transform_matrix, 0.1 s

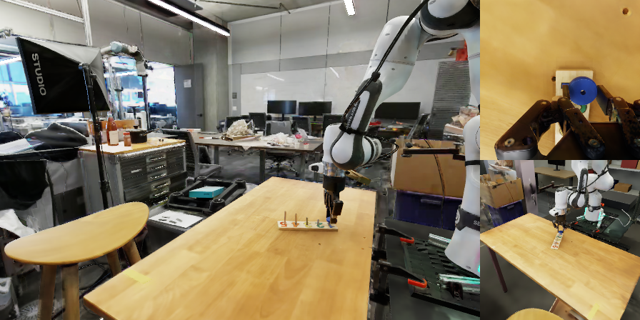R 384 -78 45, -1 0 -100, -47 88 0, 37. Camera 244 809 445, 50 -84 -21, -86 -51 0
matrix: -0.881 -0.473 -0.005 0.384 -0.473 0.881 -0.004 -0.078 0.007 -0.001 -1.000 0.045; gripper: 0.037

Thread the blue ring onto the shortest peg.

matrix: -0.881 -0.474 -0.006 0.391 -0.474 0.881 -0.003 -0.082 0.007 0.000 -1.000 0.044; gripper: 0.000
